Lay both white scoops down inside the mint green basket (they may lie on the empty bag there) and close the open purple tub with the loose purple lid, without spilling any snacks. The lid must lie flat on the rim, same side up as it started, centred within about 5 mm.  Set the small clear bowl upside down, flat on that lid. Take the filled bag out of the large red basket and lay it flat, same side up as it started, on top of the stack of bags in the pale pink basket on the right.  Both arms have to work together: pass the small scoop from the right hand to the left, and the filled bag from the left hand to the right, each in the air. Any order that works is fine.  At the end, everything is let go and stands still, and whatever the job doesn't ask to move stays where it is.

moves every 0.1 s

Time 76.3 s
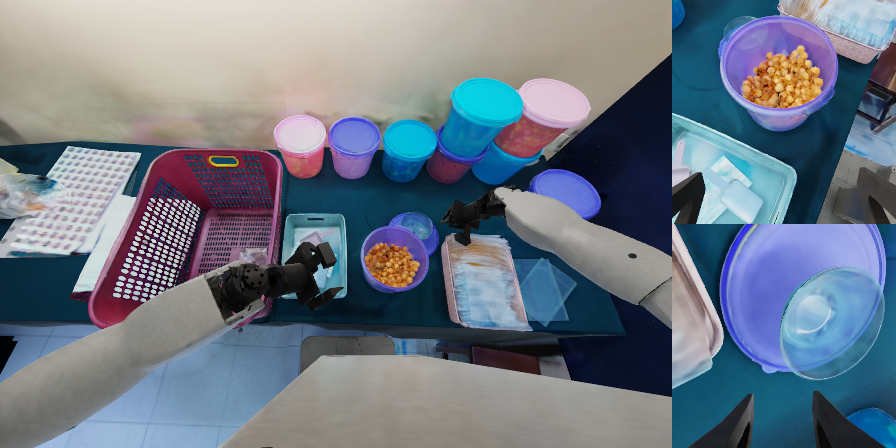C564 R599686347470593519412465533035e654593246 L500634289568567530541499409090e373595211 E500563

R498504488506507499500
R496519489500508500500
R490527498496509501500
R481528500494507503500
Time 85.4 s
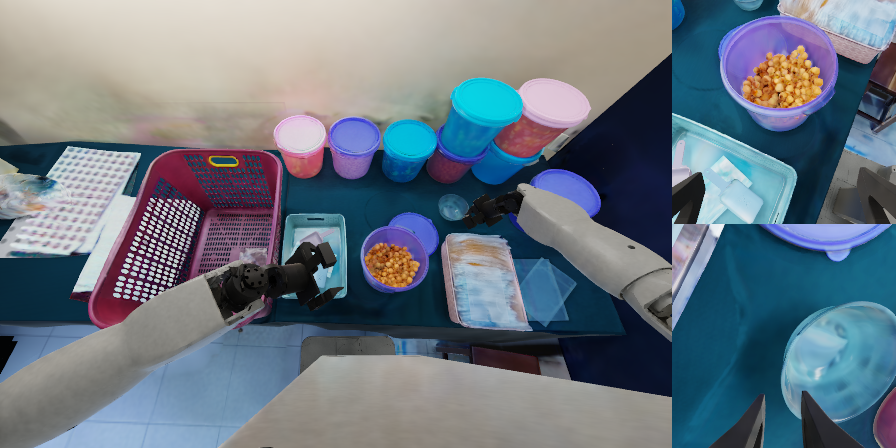C564 R628694358484596522452473583022e649599248 L500634289568567530541499409090e373595211 E500563

R470452510494501499500
R449468515494500500500
R431486517495500502500
R423498515494500502500
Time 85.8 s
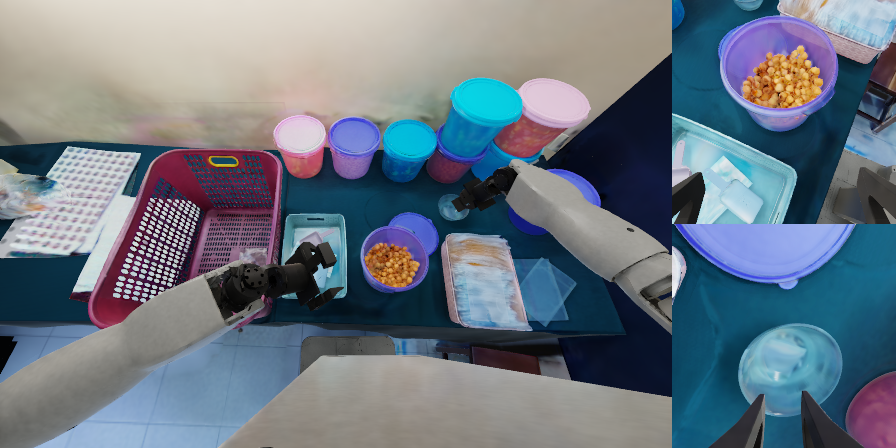C564 R611683363486598514455481587022e645599255 L500634289568567530541499409090e373595211 E500563

R423501511493499502500
R427497514494500502500
R431493518495501501500
R434500518495500499500
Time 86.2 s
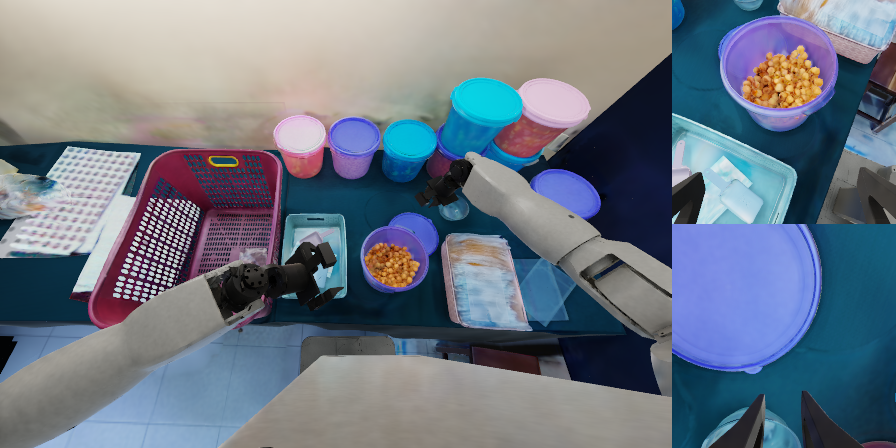C564 R584684367485599503455490589022e631606266 L500634289568567530541499409090e373595211 E500563

R437509516496498497500
R458509509497498497500e464511519
R474519505499497495500e470510511
R487533504501497490500
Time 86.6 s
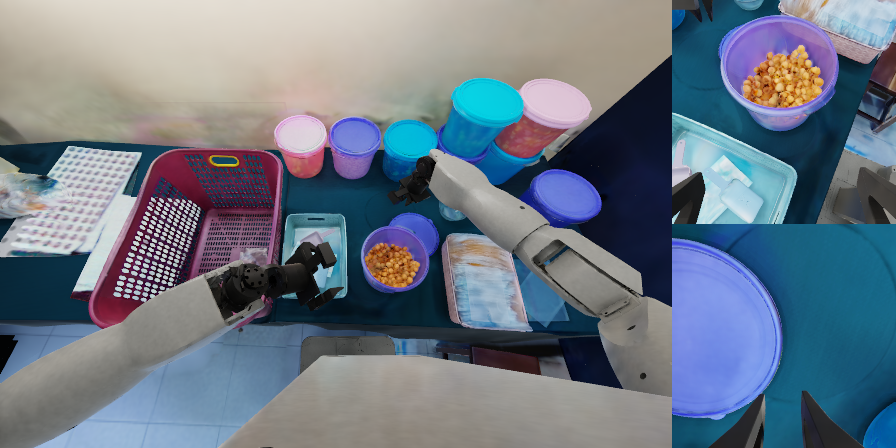C564 R567691370492600500451496587022e616611274 L500634289568567530541499409090e373595211 E500563

R496532502501498490500
R494523500500498494500
R495508503
R499499505
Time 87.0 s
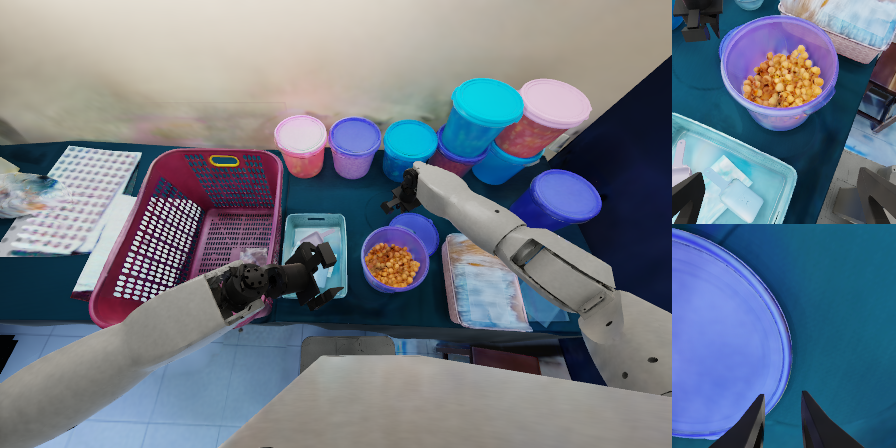C564 R565701368500600499450501586022e609613276 L500634289568567530541499409090e373595211 E500563

R501495505
R504495504
R504497502
R502499501
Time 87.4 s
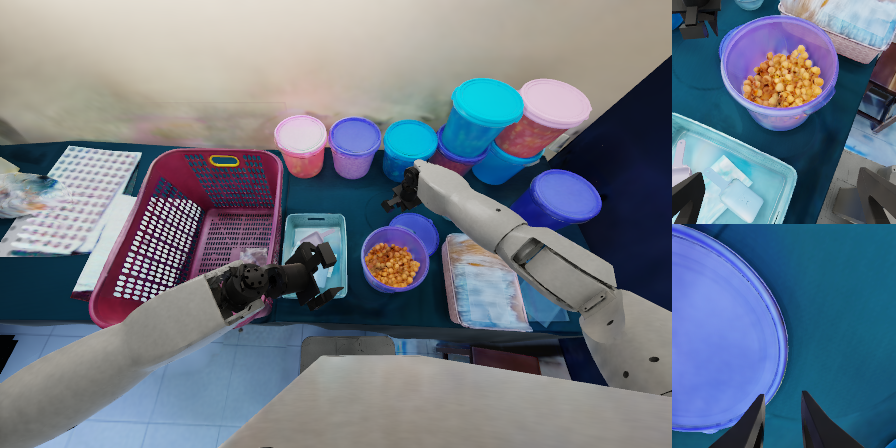C564 R566700370500600500450500586022e610612276 L500634289568567530541499409090e373595211 E500563

hold
R498499500
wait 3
R500513499500500500507
R500525498500500500507
R501522497
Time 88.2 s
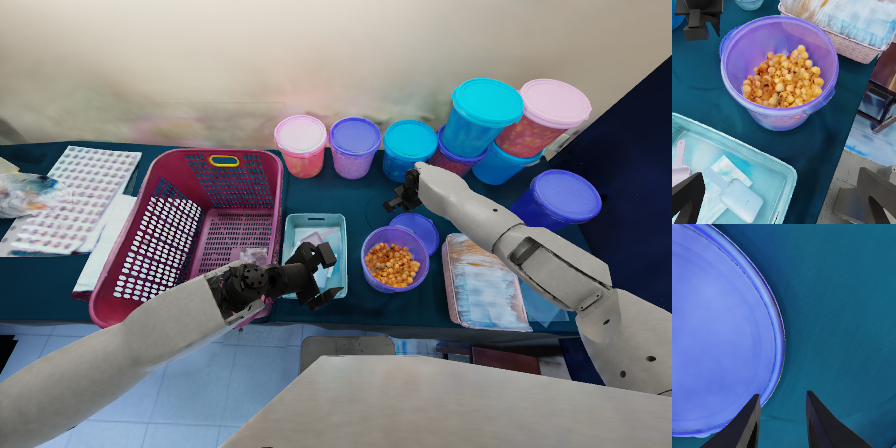C564 R568705371500600501450499587027e608613277 L500634289568567530541499409090e373595211 E500563

R496520494
R496518496
R498517497
R499515496
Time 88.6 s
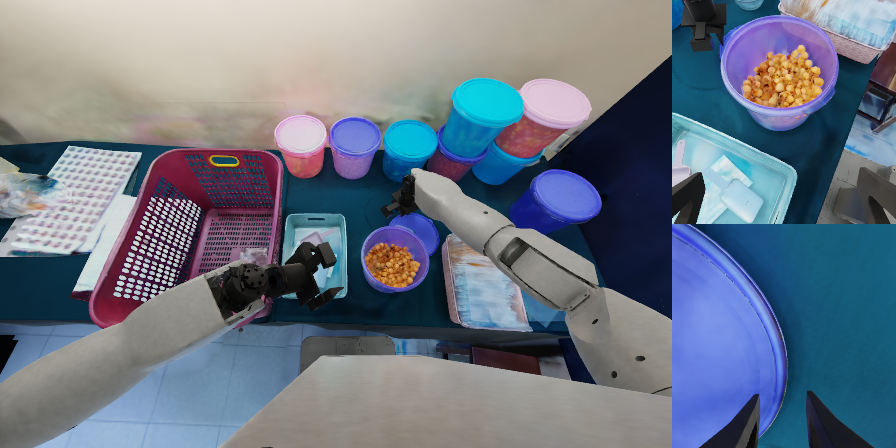C564 R567711371500600501450499587028e604614277 L500634289568567530541499409090e373595211 E500563

R499512496
R498510496
R498508497
R498508498
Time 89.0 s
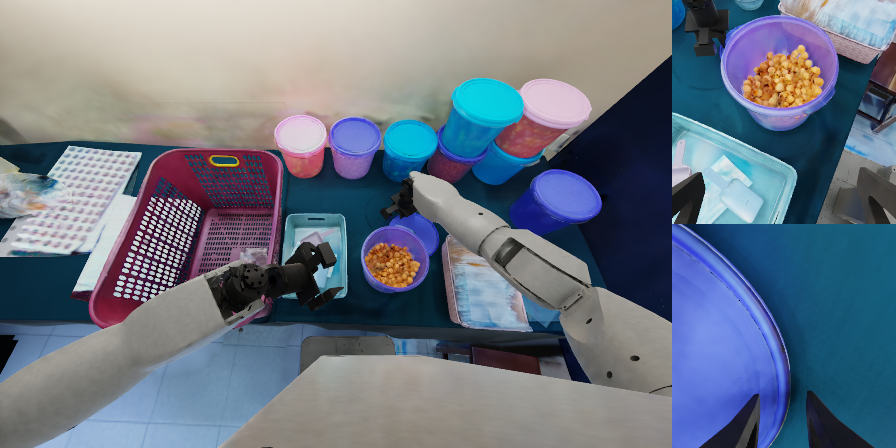C564 R567715370500600501450499587028e602615277 L500634289568567530541499409090e373595211 E500563

R498509498
R498508497
R498504498
R498502498
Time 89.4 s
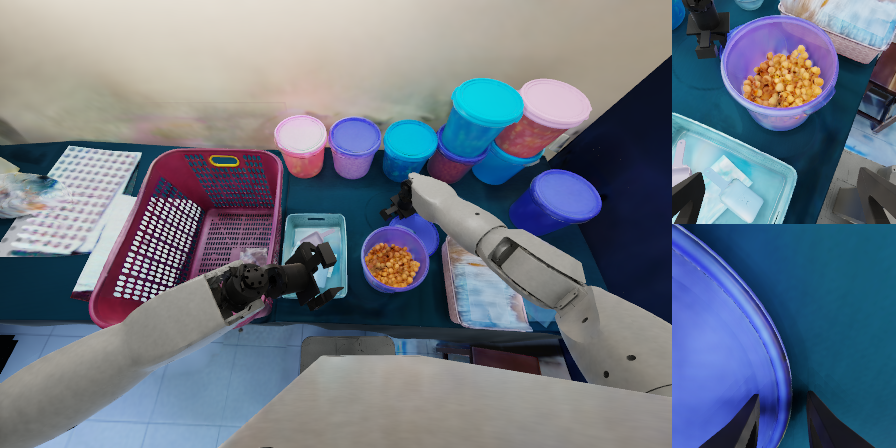C564 R567716370500600500450500586028e600615277 L500634289568567530541499409090e373595211 E500563

R498502498
R498502498
R498503498
R498502498
R498502498
R499502498
R499502498
R499502498
R499502498
R499502498
R499502498
R499499498
R499497498
R500498498500500500472
R501499497500501500472
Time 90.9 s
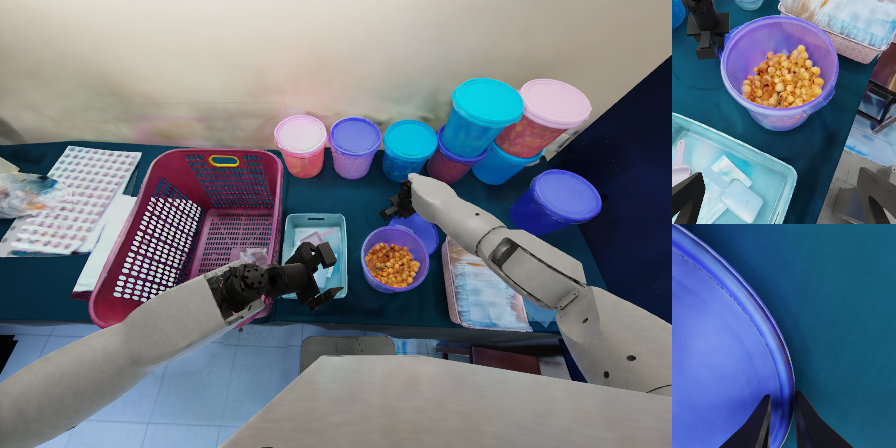C564 R567716370500600501450499586011e600616277 L500634289568567530541499409090e373595211 E500563

R501499499500501500486
R501499497499500500494
R501498498499500500495
R502498498
R501499499
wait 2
R500498499
hold
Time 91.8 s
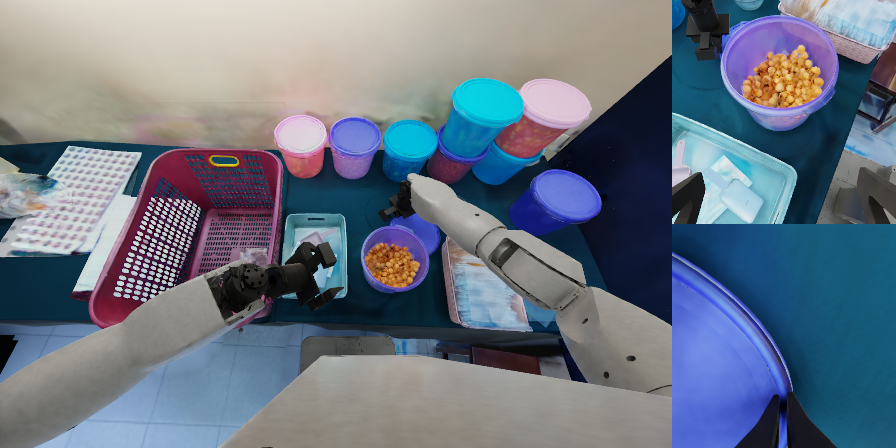C564 R566716370500600501450499586005e601616277 L500634289568567530541499409090e373595211 E500563

hold
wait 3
R501487506505500495496
R500475511511500491496
R500460517516499488496
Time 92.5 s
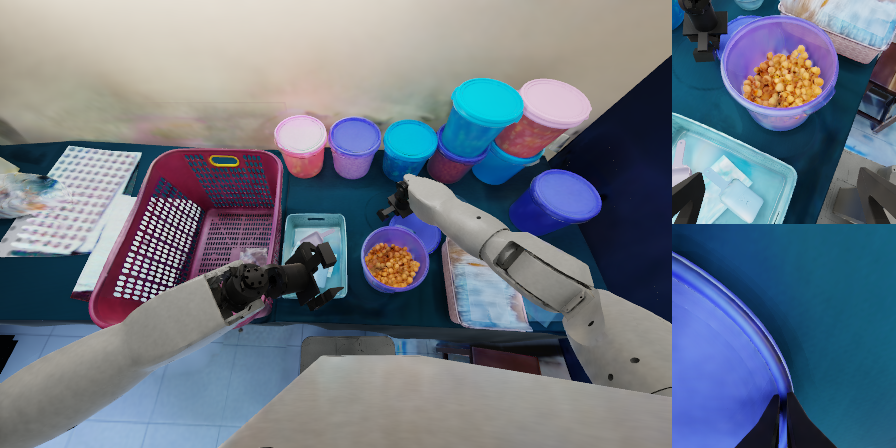C564 R565711371508599510450495586004e604615276 L500634289568567530541499409090e373595211 E500563

R502453520518500486496
R506444520513500490496
R508438520508499496496
R514433518500500504496
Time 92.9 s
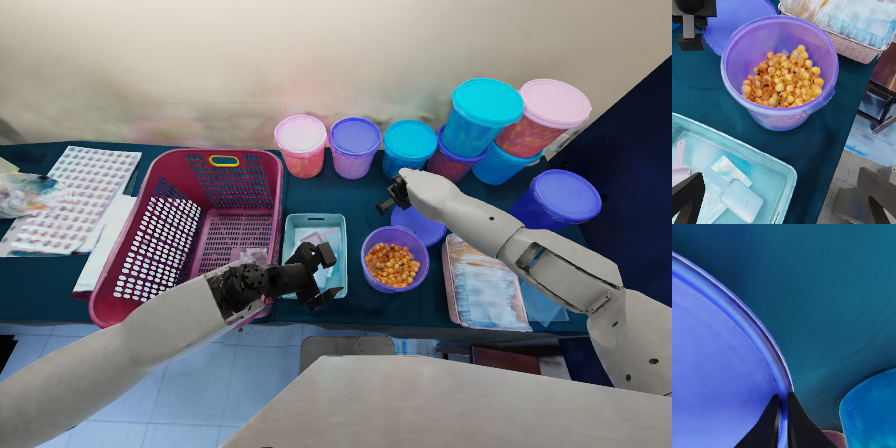C564 R565693375517596522448490585005e613611276 L500634289568567530541499409090e373595211 E500563

R521432516493501509496
R522433512490500512496
R520435509489500513496
R504446492490498511496
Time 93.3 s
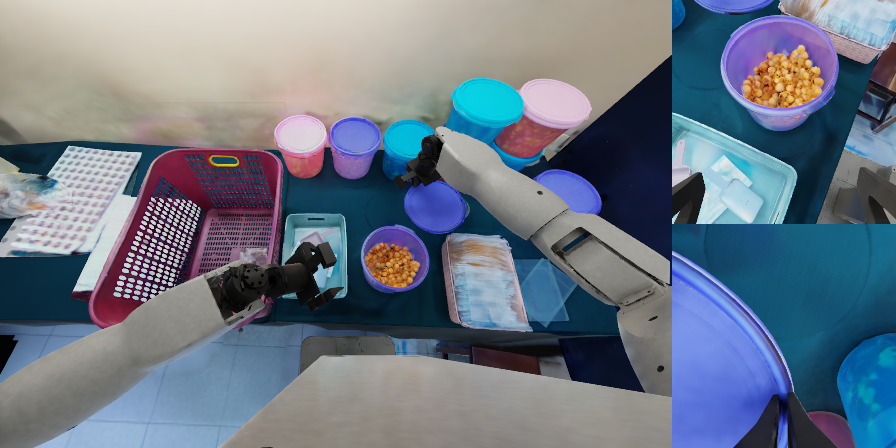C564 R573668377500600505450495587005e622603278 L500634289568567530541499409090e373595211 E500563

R489455478492496509496
R471475464496494506496
R462495457499493502496
R460505452500494501496
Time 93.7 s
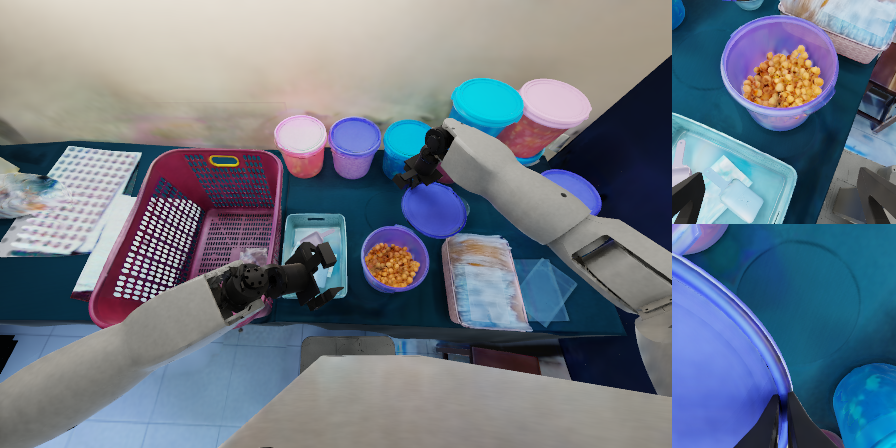C564 R562659363492600500444496583005e627602274 L500634289568567530541499409090e373595211 E500563

R461504452500494501496e509502488
R462500455501494501496e508499492
R466495459501495500496
R465495464
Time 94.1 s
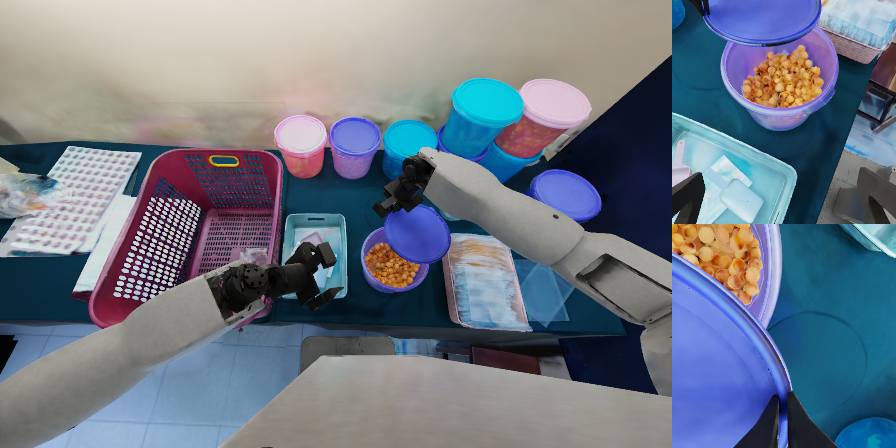C564 R546661344491600499439495579005e628605270 L500634289568567530541499409090e373595211 E500563

R461502461501499499496
R465513470501505496496
R468518480500510494496e480506510
R478512494501510495496e484499514
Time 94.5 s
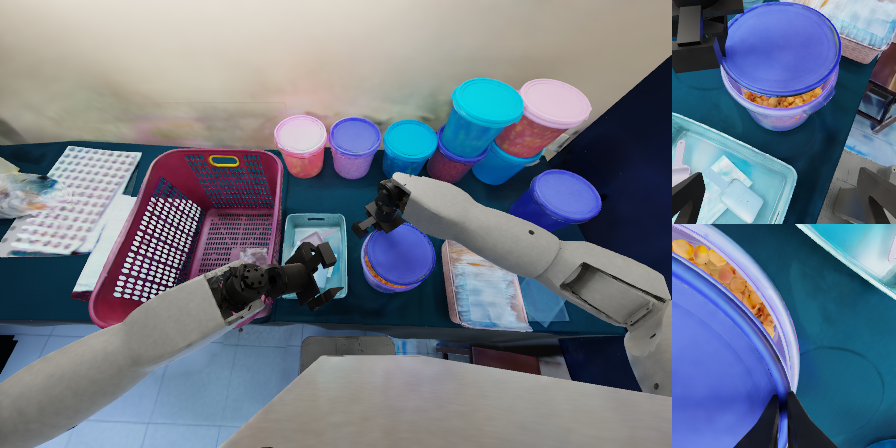C564 R534669331498600498445500584005e624609270 L500634289568567530541499409090e373595211 E500563

R488502506502507497496
R496494512503504499496
R501495509
R500496504
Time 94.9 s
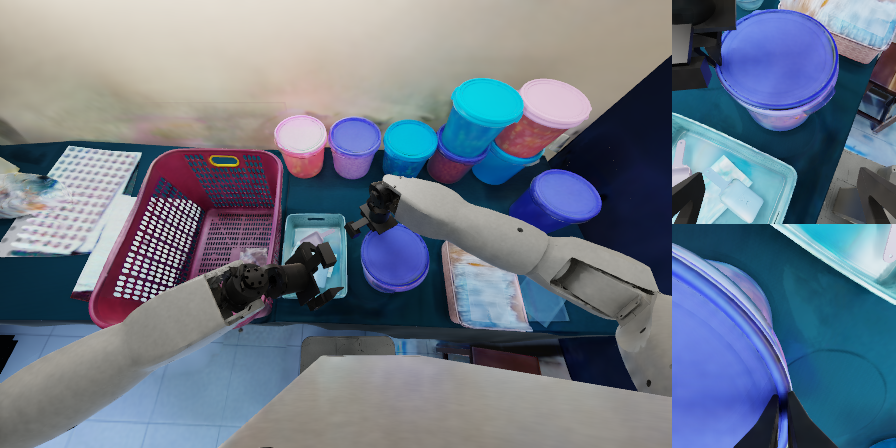C564 R531669332499600500449500586005e621609272 L500634289568567530541499409090e373595211 E500563

R500497503
R500496503
R500496504
R500497503
R500497502
R500498501
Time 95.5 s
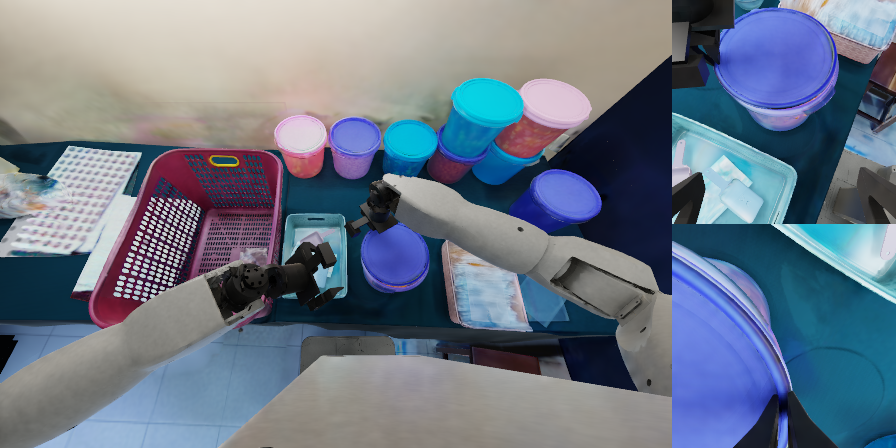C564 R532668333500600501449499586005e622608272 L500634289568567530541499409090e373595211 E500563

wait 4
R503500498
R505501496
R505501497
R504502497e507491503
R503504496e506491504
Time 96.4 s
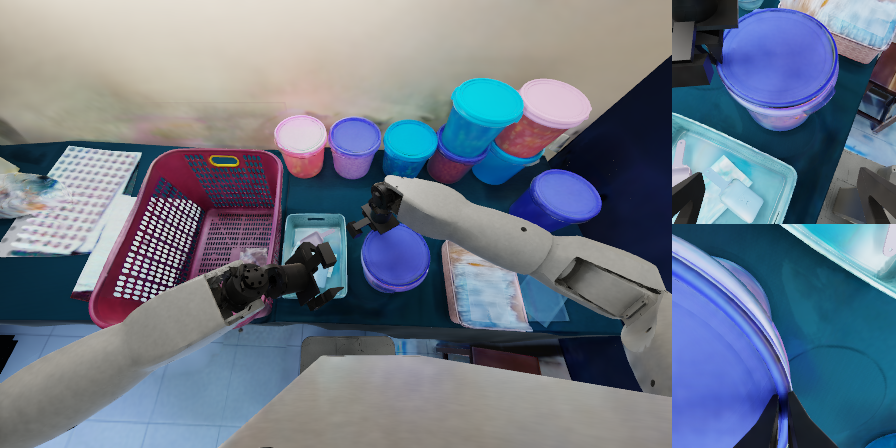C564 R533670332500600501449499586005e623607272 L500634289568567530541499409090e373595211 E500563

R503500498
R502498502
hold
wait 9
R500499500500500500514
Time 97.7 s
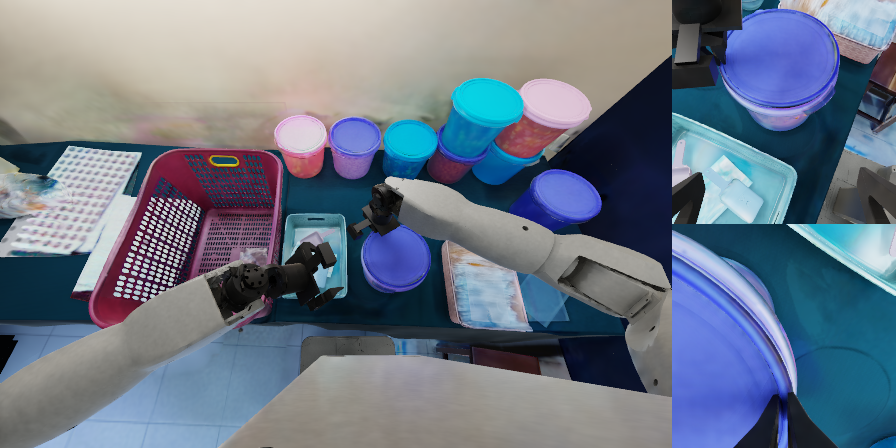C564 R533670332500600501449499586006e624606273 L500634289568567530541499409090e373595211 E500563

R500498500500500500511
R501498500500500500508
hold
hold
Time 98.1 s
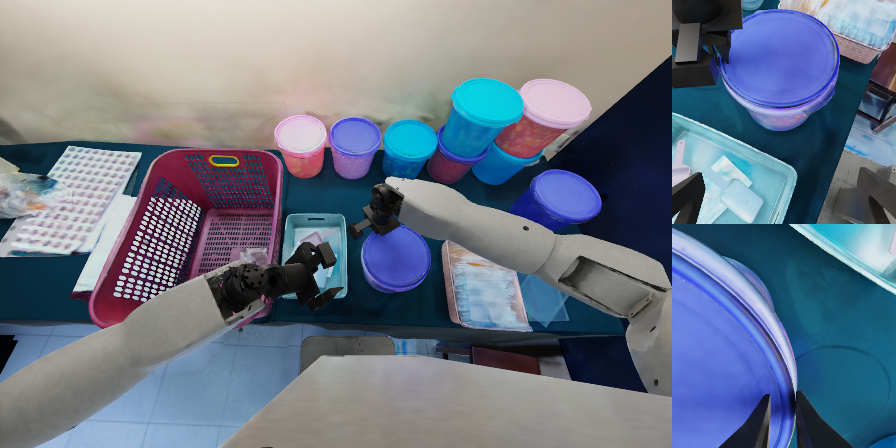C564 R534670332500600501449499586015e624606273 L500634289568567530541499409090e373595211 E500563

hold
R499491500
R499484500
R499479501
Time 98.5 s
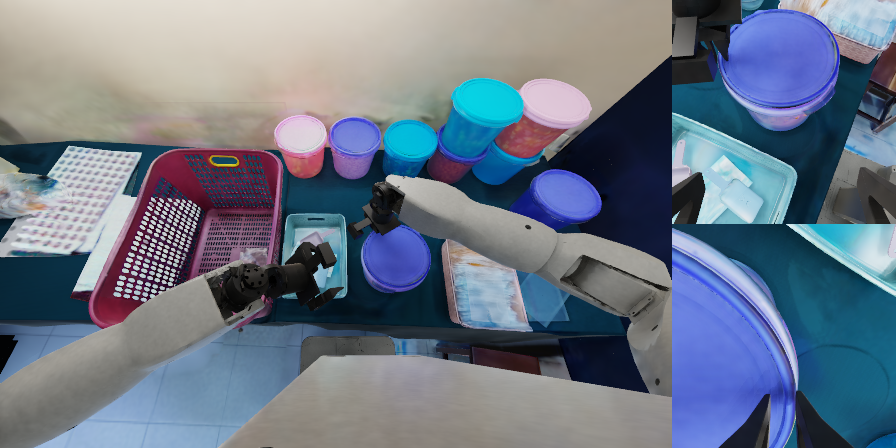C564 R533667332500600500449500586015e625605273 L500634289568567530541499409090e373595211 E500563

R500478502e506483511
R501486501e505486509
R502492503
R501498502
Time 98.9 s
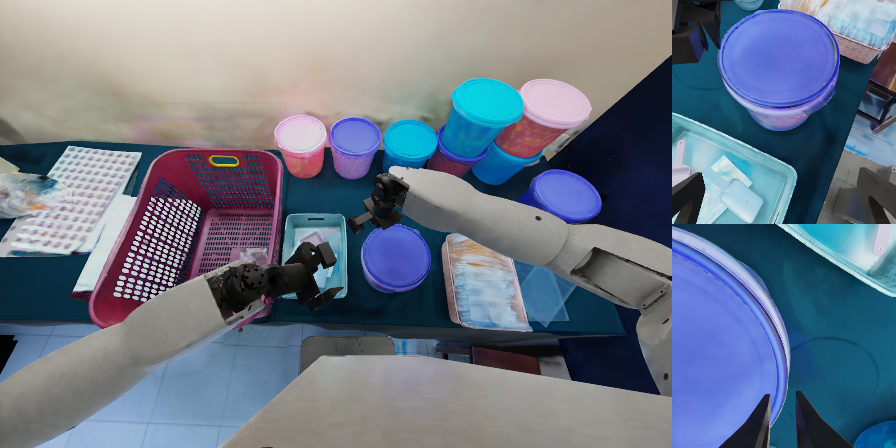C564 R533661333499600501449499586015e626601276 L500634289568567530541499409090e373595211 E500563

hold
hold
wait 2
R517500506499499500520
R534500512499497499520
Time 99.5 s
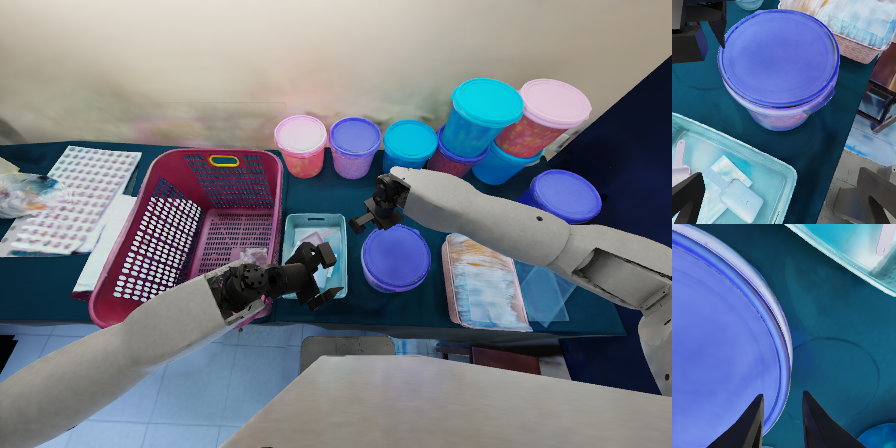C564 R536662333499600500447499585028e628600275 L500634289568567530541499409090e373595211 E500563

R554502519499497498512
R563501524499496499500
R565500525499496499500e529476491
R564499525499496498500e526475492
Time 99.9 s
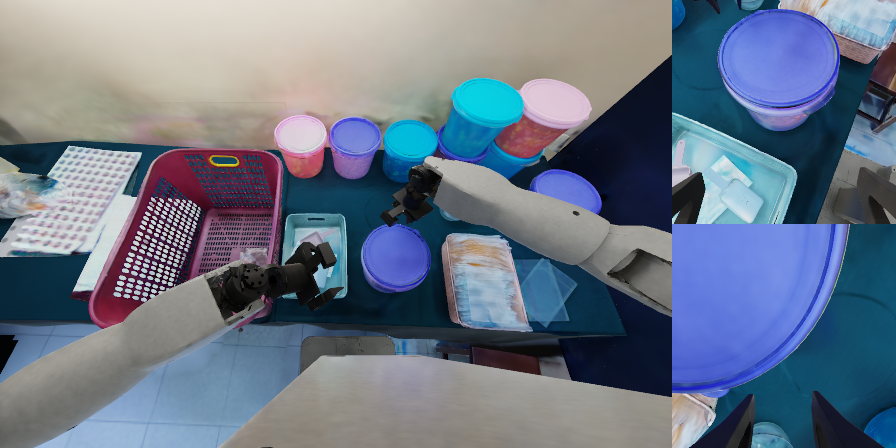C564 R559664341501600498442502581034e638594271 L500634289568567530541499409090e373595211 E500563

R563496526499496498500
R562498525499495499500
R561499524499495500500
R562498525499496499500
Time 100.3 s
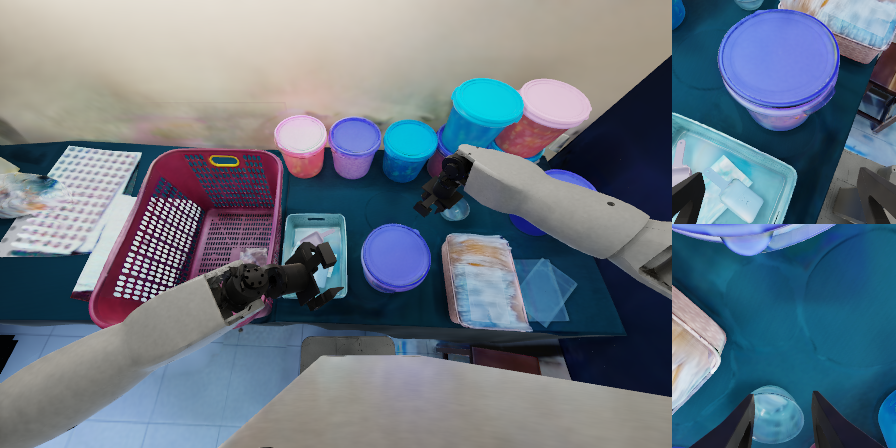C564 R583665350502600496435505576034e645588268 L500634289568567530541499409090e373595211 E500563

R562498525499496499500
R561497525500496499500
R560498524500496499500
R561498524499495499500
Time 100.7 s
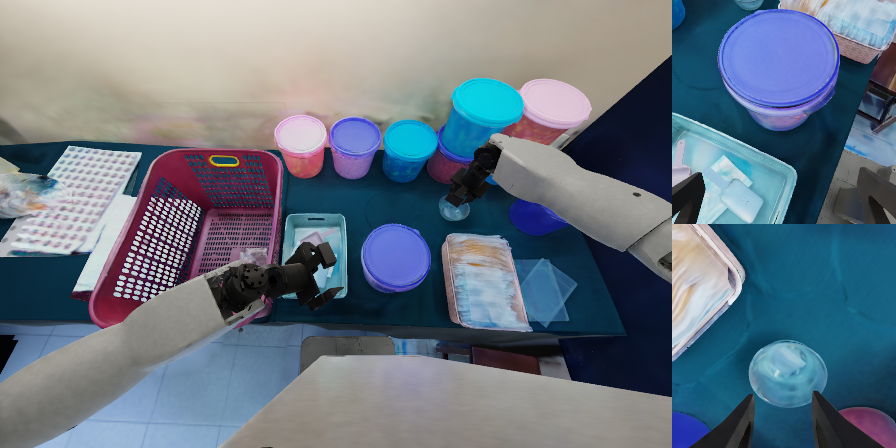C564 R607667359504600495430506571034e649584267 L500634289568567530541499409090e373595211 E500563

R561505520502495502500
R559512516505496505500
R556527501508497509500
R552539490511497513500e515506469
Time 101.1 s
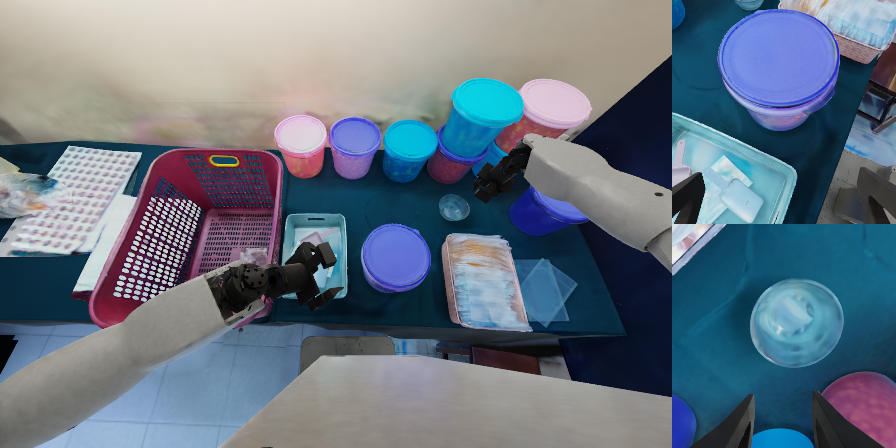C564 R628672367492599508425489566034e652582263 L500634289568567530541499409090e373595211 E500563

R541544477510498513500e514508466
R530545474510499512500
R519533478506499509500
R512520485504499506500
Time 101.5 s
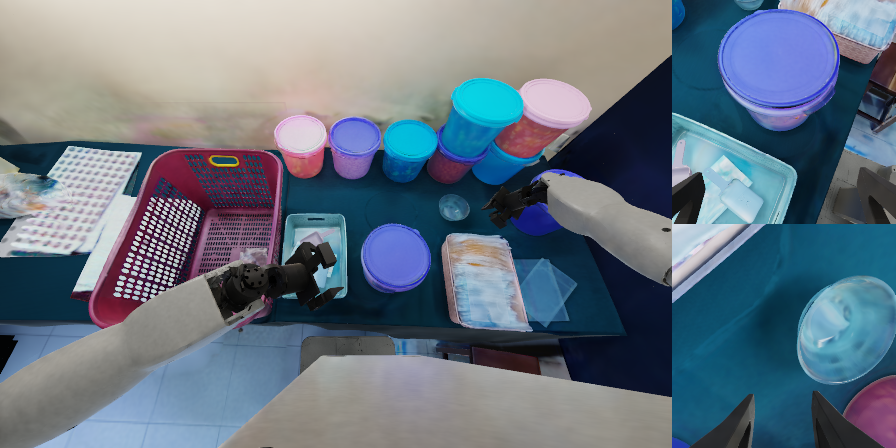C564 R640688358478595519427470562034e657585252 L500634289568567530541499409090e373595211 E500563

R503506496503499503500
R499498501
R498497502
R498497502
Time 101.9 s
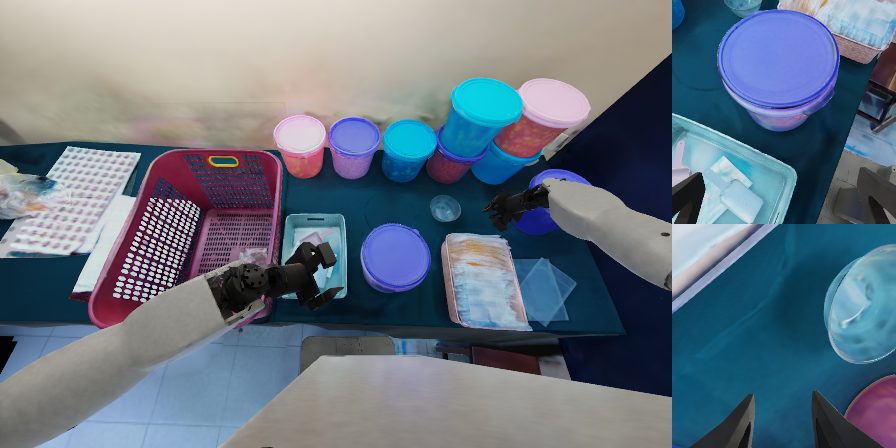C564 R641689358476595521428468561034e657585251 L500634289568567530541499409090e373595211 E500563

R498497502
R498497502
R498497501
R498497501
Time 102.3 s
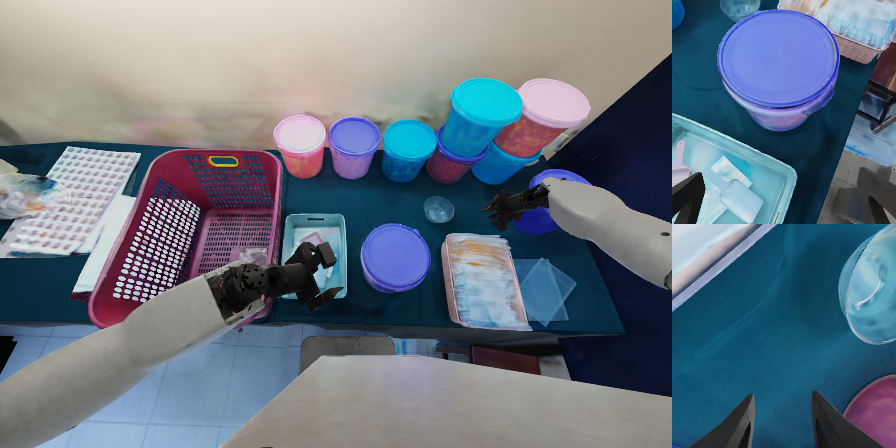C564 R640689358476595521428468561034e657585251 L500634289568567530541499409090e373595211 E500563

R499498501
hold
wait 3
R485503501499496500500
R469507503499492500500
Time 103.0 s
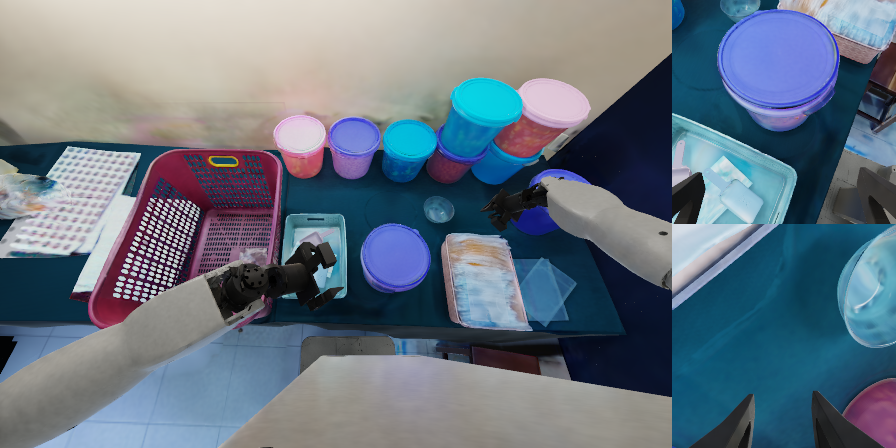C564 R639689359476595520426469559034e656586252 L500634289568567530541499409090e373595211 E500563

R459510507500491501500
R457513506500491502500
R468518507500494501500
R478520510
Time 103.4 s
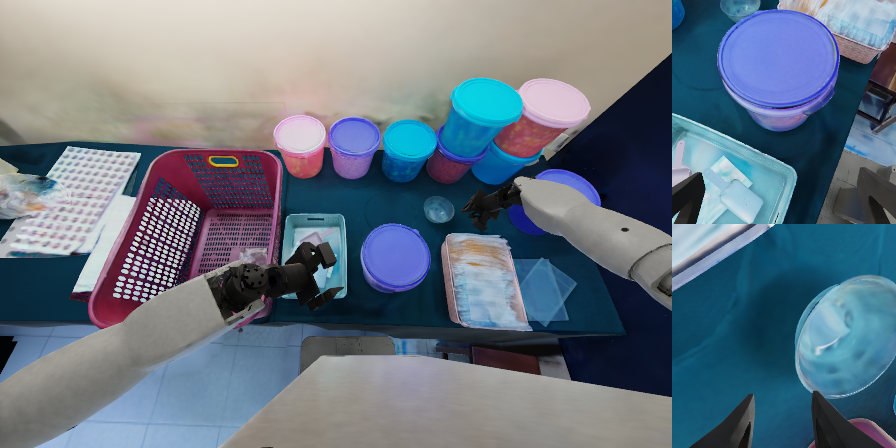C564 R624695362472594517420467551034e650591257 L500634289568567530541499409090e373595211 E500563

R484522510
R483521510
R486520508e484506515
R490518505e487504513
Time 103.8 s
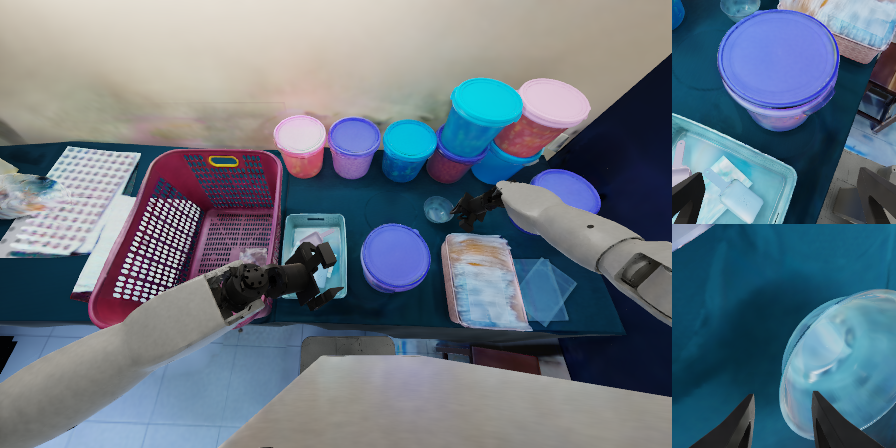C564 R618704364472595516420468550034e643596263 L500634289568567530541499409090e373595211 E500563

R495513506
R495512507
R498508504
R500503501
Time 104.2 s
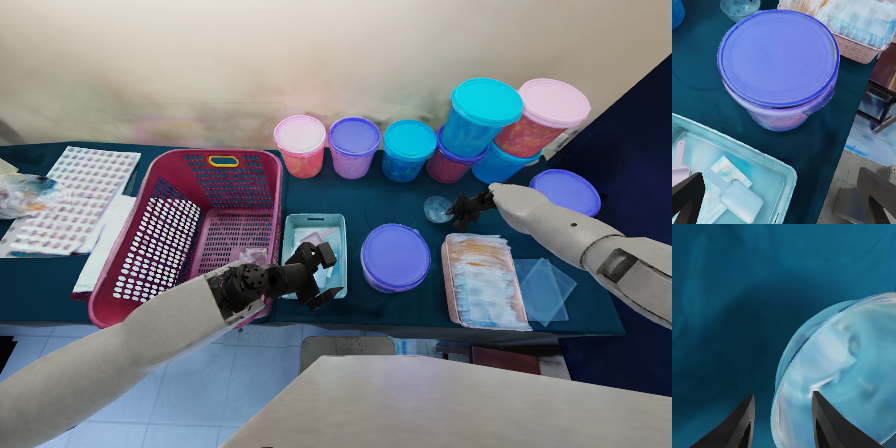C564 R617708366472595517420467551034e639598265 L500634289568567530541499409090e373595211 E500563

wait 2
R502500499
hold
R501500499500499500466
R500499500500499500466
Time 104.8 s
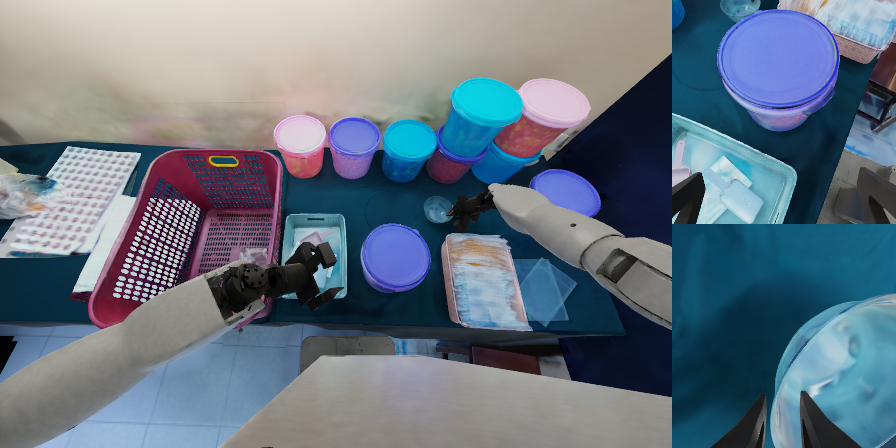C564 R617708366472594517420467550012e639598265 L500634289568567530541499409090e373595211 E500563

R501499500500500500480
hold
hold
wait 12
R503488496498505494497
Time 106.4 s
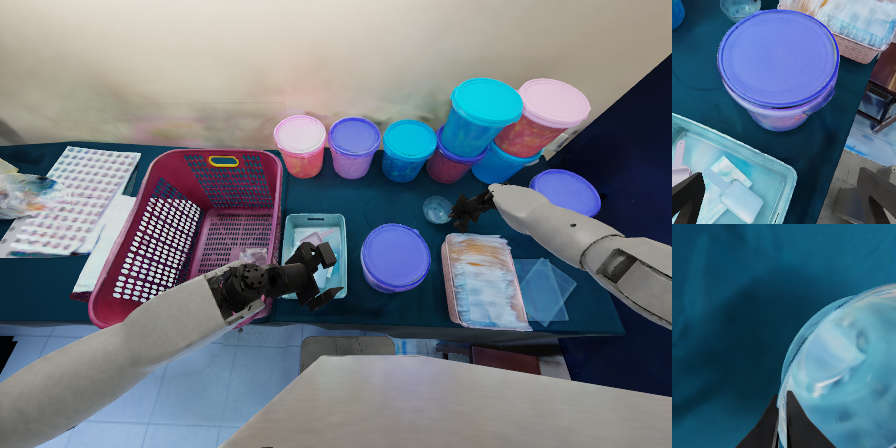C564 R617708366474595517420469552004e640597265 L500634289568567530541499409090e373595211 E500563

R507477492496510488497
R507464488495514485497
R514459486495517482497
R515458486495517480497
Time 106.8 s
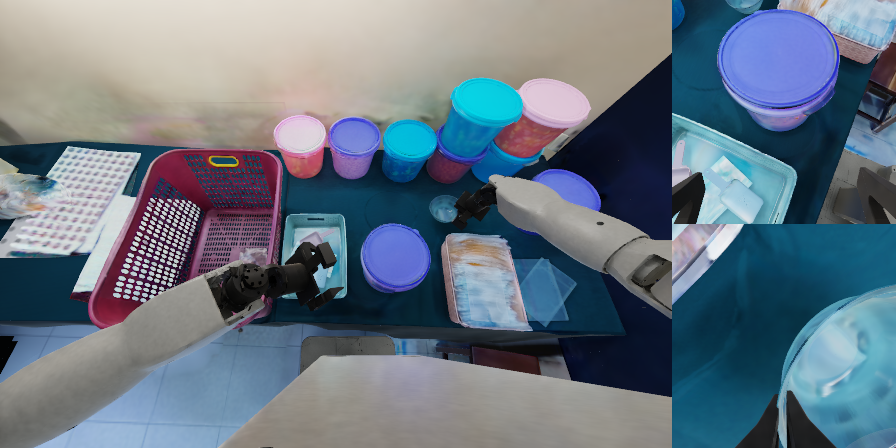C564 R622696360502599511428494569004e647592262 L500634289568567530541499409090e373595211 E500563

R512457488495517481497
R508455488494518482497
R505454486493518483497
R493456482491518495497
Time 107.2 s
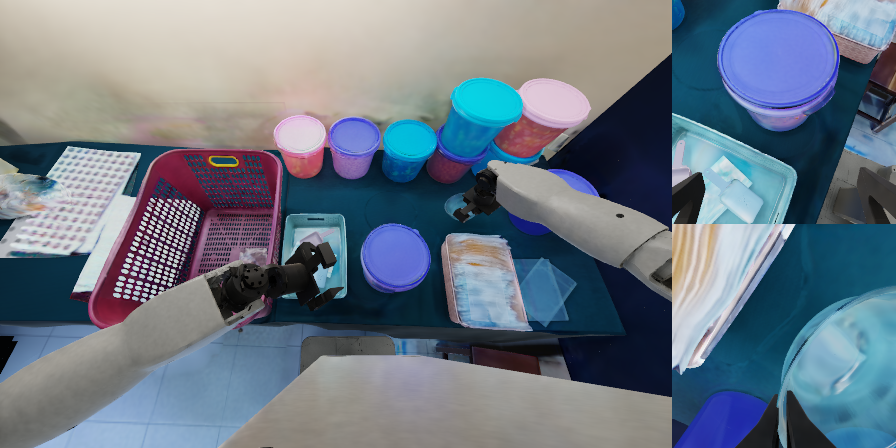C564 R625679353527596495450518585004e650588262 L500634289568567530541499409090e373595211 E500563

R482458477490519506497
R478467476491516515497
R479477477492513521497
R479483475493512523497
